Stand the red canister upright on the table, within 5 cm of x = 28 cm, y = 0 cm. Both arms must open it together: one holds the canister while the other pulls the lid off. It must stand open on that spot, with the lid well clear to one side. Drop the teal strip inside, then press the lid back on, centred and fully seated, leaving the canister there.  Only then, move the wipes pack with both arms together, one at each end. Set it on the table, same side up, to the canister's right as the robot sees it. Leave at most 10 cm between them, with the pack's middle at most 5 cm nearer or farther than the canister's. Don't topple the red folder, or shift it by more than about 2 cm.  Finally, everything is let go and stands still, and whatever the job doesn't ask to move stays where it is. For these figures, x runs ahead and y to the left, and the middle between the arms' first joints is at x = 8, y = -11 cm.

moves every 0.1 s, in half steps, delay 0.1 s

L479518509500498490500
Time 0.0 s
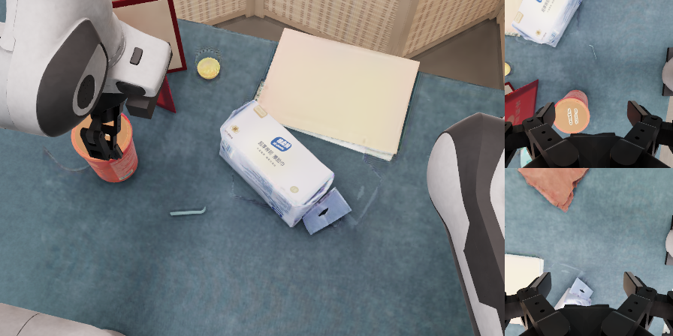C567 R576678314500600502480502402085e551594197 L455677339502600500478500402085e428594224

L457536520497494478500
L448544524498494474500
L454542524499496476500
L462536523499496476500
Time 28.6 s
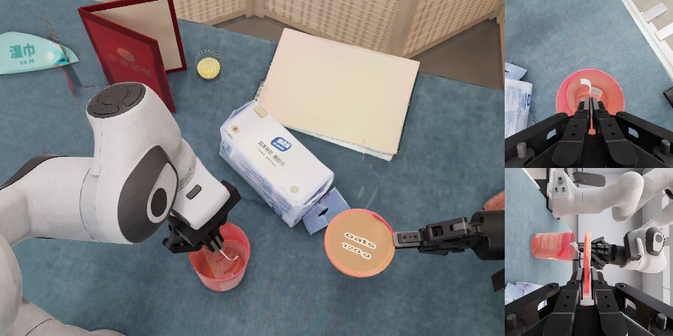C567 R555703305400505495495400500009e580596267 L486715306528593476434500425002e422591234

L502516500
L500522500
L500520500
L500514502
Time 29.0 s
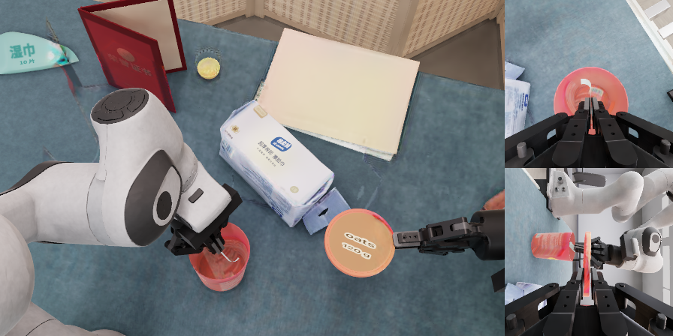C567 R555703305400505495495400500009e580596267 L486718306527593476434500425002e424589237

L500516500
L500518500e520492516
L500514500e519494512
L498506500500502500518
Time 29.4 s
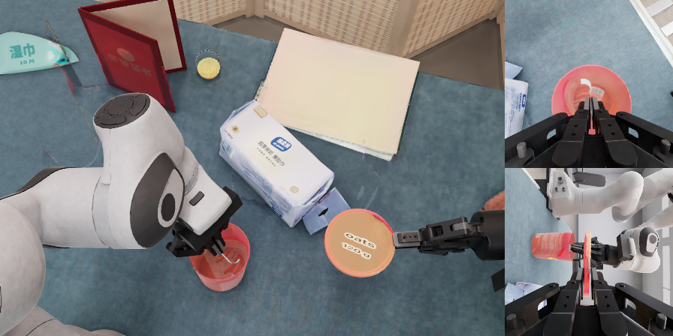C567 R555703305400505495495400500009e580596267 L486721306528593475434500425002e425589240

L498500502500502500518
L498500502500500500515
L498500502500500500508
hold
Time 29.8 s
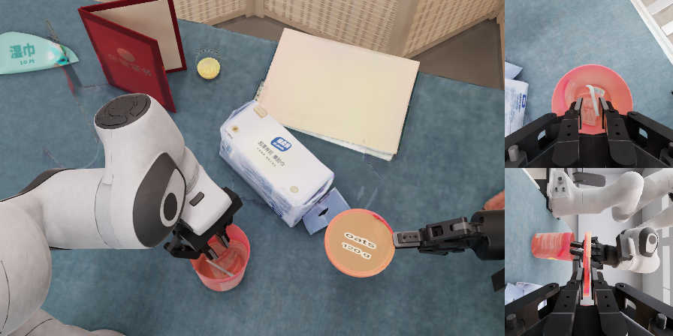C567 R555703305400505495495400500009e580596267 L486721306528593476433500425020e426588240

hold
hold
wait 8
L498470500
L496440501
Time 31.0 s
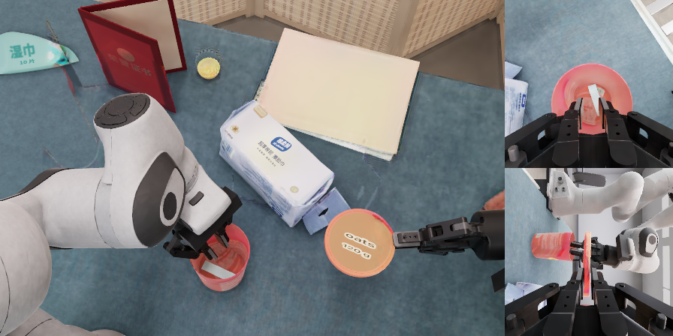C567 R555703305400505495495400500009e580596267 L486720307528593475433500426020e425589237

L494436501
L473454508
L453472521
L456472522
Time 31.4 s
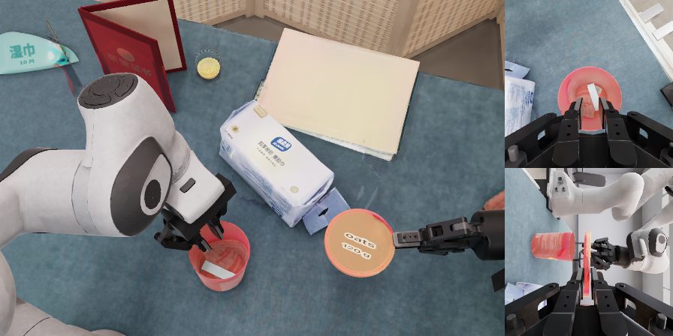C567 R555703305400505495495400500009e579596267 L481710309528593475433500426020e422593229

R471500498500500502491 L459472519
R440502499 L459480517
R423506496501500504491 L450480523
R426506498 L470486513
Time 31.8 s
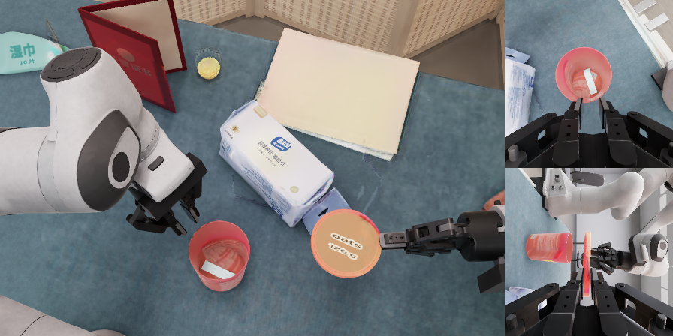C567 R545703305400504494496400500009e577595267 L472705314528593475433500425020e423594226

R434504500499500504491 L494496499
R434504498 L505500495e509500496
R428504499 Le511500495
R428504499500502502491
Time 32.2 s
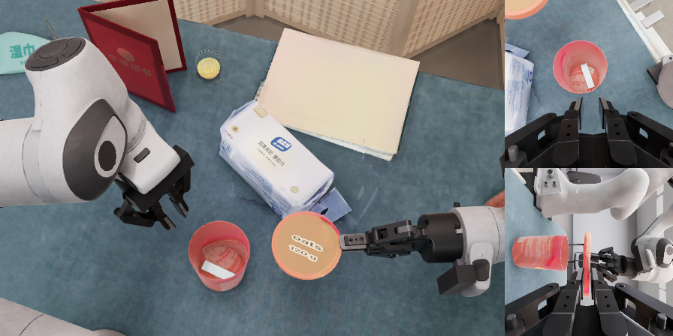C567 R531704304400502494498400501009e573594266 L471704314528593475433500426020e424594225

R432502499
R433510501501500504491
R431514503
R437516504501500504491
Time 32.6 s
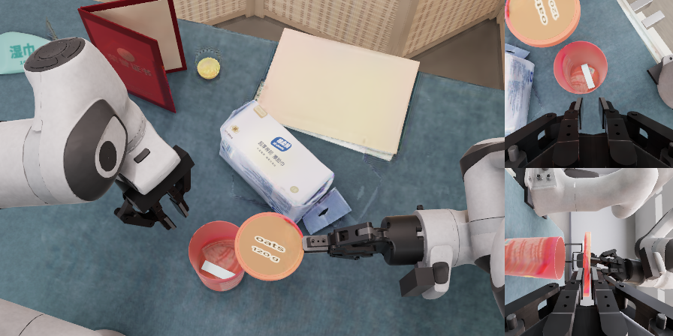C567 R517705304400499494501400500009e569594268 L471704314528593475433500426020e425594225

R447524503499502506491
R462528506499502506491
R467528507499500506491
R479514507
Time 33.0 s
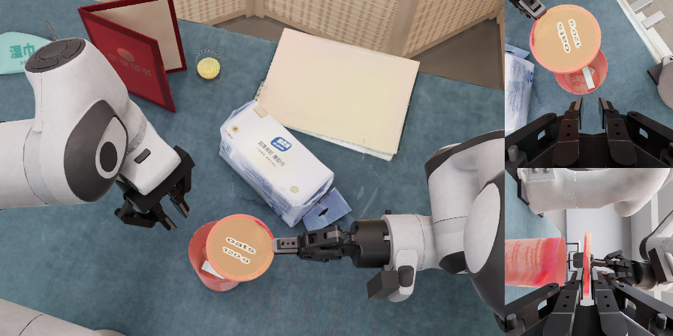C567 R508710304400495495505400501009e567597274 L471704314528593475433500426020e425594225

R485510507
R489512506500500502491 Le513498501
R485518505 Le513498501
R484516503501500504491
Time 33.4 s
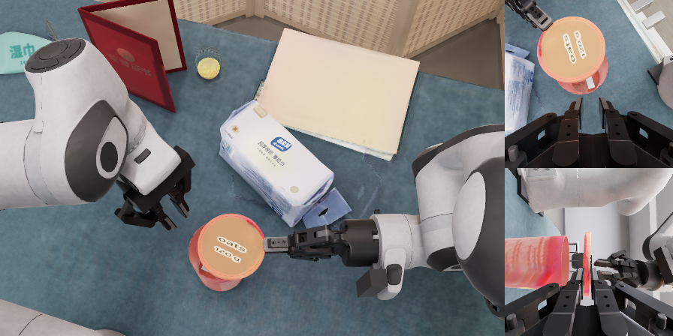C567 R505712305400494494506400501009e566600278 L471704314528593476433500426020e426594224

R487512505
R489508505
R489510505501500504491
R489512505
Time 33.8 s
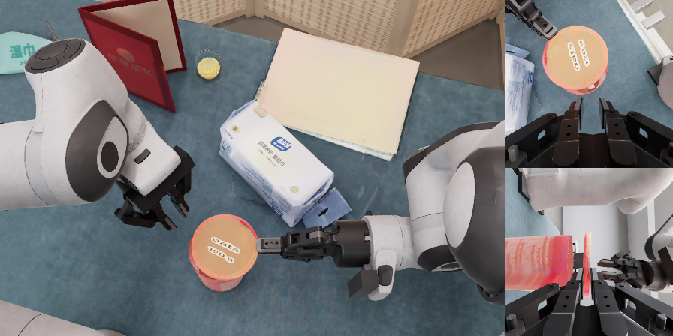C567 R503714306400493495507400501009e566602282 L471704314528593475433500426020e426594224

R493508504
hold
hold
hold
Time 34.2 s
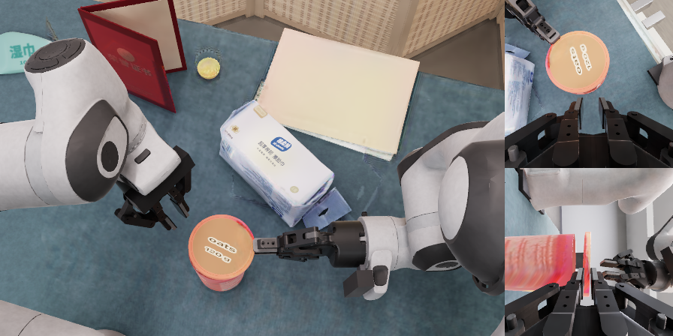C567 R502715306400492495508400500008e566605284 L471704314528593475433500426020e426594224

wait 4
R500508500
R500518500498500502491
R500524500499500504491
R500522500
R502514500
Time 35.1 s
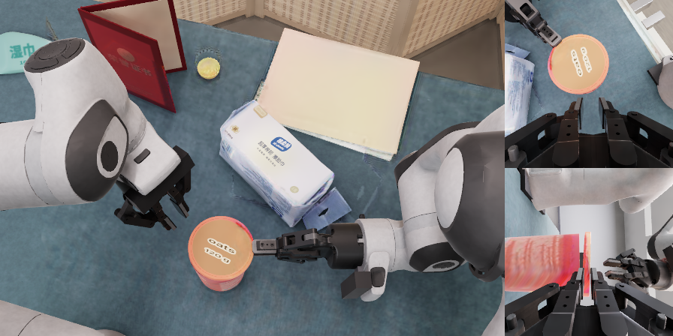C567 R502719306401490495510401502008e566607287 L471704314528593475433500426020e426594224

R496506499
R491504498
R489504498
R492506500
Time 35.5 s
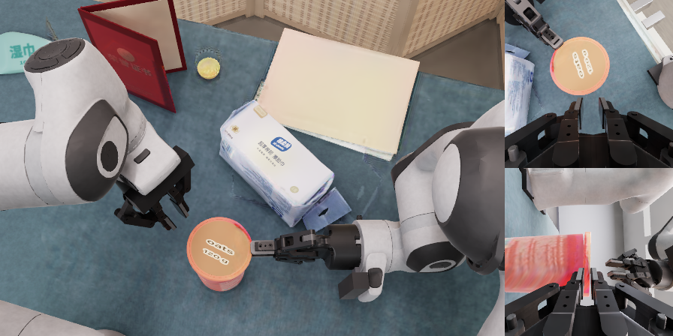C567 R501719306401490495510401501008e566608288 L471704314528593475433500426020e426594224

R496504499501500496491
R498504498502500489491
R500500498502500483491
R502500498500500482491
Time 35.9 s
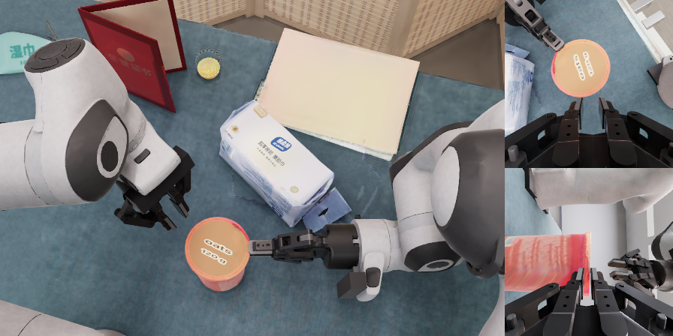C567 R500720306400495495505400500008e565607287 L471704314528593475433500426020e426594224

R502502498500500490491
R502504498
R502506498
R500504498
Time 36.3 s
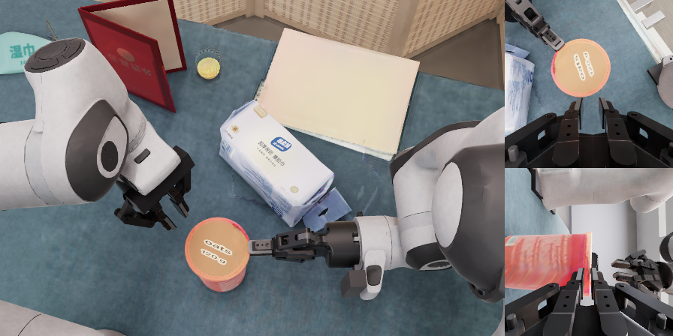C567 R500719306400499495501400501008e564603283 L471704314528593475433500426020e426594224

R500504498
R500504498
R500504498
R500504498
R500504498
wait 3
L526508486
L551516472
L553518472
L548516475
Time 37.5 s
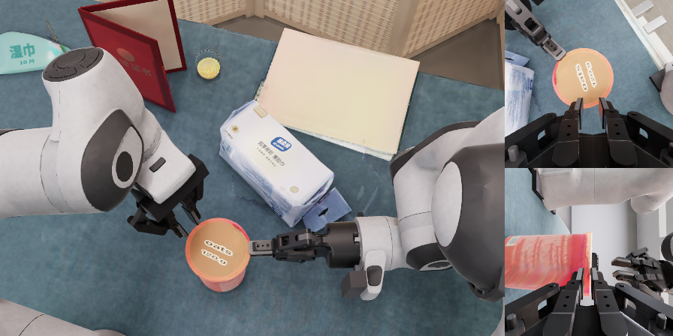C567 R500720306400499495501400501008e564603283 L478706310527593475433500426020e425594225

L544514476
L547516473
L535524482
L519526492
